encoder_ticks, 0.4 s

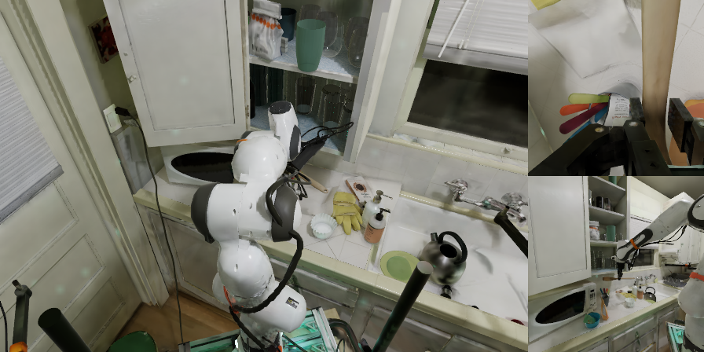R joints -40 -15 15 -134 -6 136 -52, 478 -249 315, 20 -24 -95, -48 82 -31, 25. Camera -440 91 1193, 71 -17 -68, -24 -97 0
1591,1882,2214,527,1978,3599,1451,25

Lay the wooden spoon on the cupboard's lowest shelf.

1607,1889,2239,656,1907,3575,1416,0
